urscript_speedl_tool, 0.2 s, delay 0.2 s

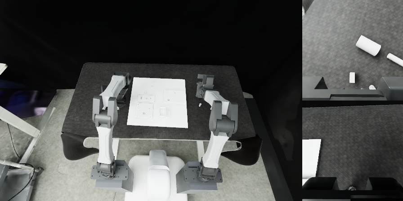R 324 942 618, 7 73 68, 99 0 -11, 13. L -203 918 530, -45 88 -12, -25 0 97, 35. Camera 969, 0 85 52, 100 1 0

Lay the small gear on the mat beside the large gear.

speedl(in_tool([-0.008, 0.000, 0.013, 0.00, 0.00, 0.00]), a=5) # right
rq_move(255) # right
speedl(in_tool([0.000, 0.000, 0.000, 0.00, 0.00, 0.00]), a=5) # left
rq_move(137) # left
